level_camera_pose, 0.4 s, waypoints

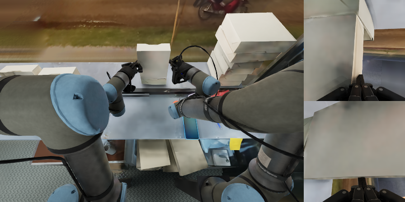R 102 543 576, -52 27 81, -1 -95 31, 0. L -90 543 570, 33 28 90, -94 11 31, 0. Camera 737, -1 87 49, 100 1 0
R525636394448527581499405531000 L478636392533528590406511531000

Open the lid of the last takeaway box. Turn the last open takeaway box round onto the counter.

R524635392447522582499403526000 L478636390534524591406509533000
